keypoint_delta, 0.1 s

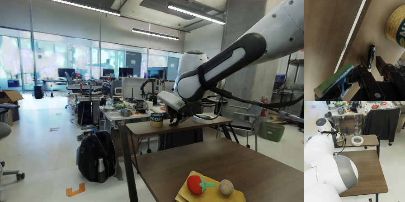R 122 223 699, -8 90 42, -73 -34 59, 27. Camera 371, 1 17 98, 100 -5 0

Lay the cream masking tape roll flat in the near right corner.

R501499501498499503504502498
